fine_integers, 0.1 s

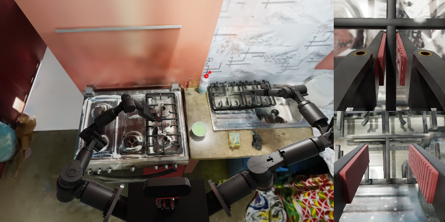R 633 -657 239, 57 -1 -82, -2 -100 0, 45. L 493 32 135, 1 -50 -87, -100 -2 1, 10. Camera -97 3 1366, 47 -2 -88, -5 -100 0
63285,-65690,23947,29886,-247,9411,4548,49252,3245,13548,19483,-19091,5135,1007

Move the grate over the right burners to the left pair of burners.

63269,-65718,23924,29884,-244,9404,4640,49331,3257,14565,19391,-18988,5456,0
